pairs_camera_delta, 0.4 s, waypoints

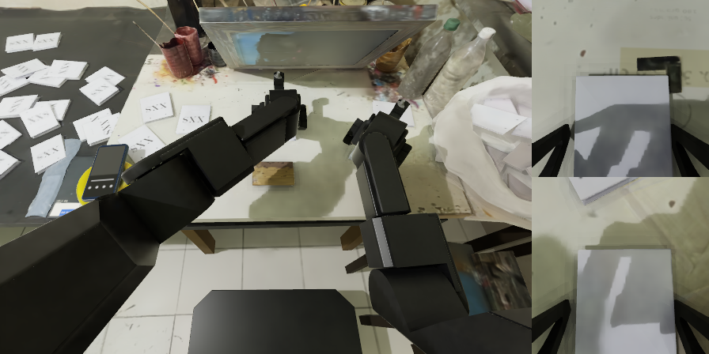R 286 -74 634, 29 11 95, 79 53 -30, 98. L 34 -155 683, -1 3 100, 100 -3 1, 97. Base. Camera 526, 0 -50 -86

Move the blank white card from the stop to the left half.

R: position x=+1 y=+2 z=+1 rotation rx=-0.4 ry=-0.2 rz=-0.6 grip=-10 | L: position x=+0 y=+2 z=+2 rotation rx=-0.3 ry=+0.2 rz=-0.4 grip=-16 | base forward=+0 left=+0 turn_left=+0.1
